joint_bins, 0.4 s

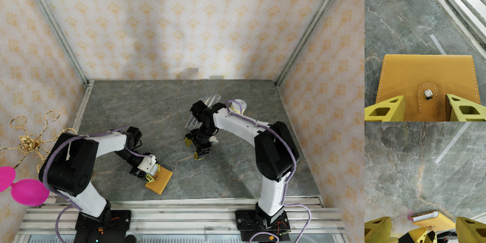R joints 34 111 83 -60 -25 96, 262 -36 65, -22 37 -90, -88 -48 2, 57. L joints -14 97 44 -48 46 106, 165 120 29, -34 -65 -68, -89 46 0, 32. Camera -100 21 829, 56 -2 -83, 0 -100 2

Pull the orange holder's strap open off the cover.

128 128 128 128 128 128 155 128 125 129 125 128 126 45
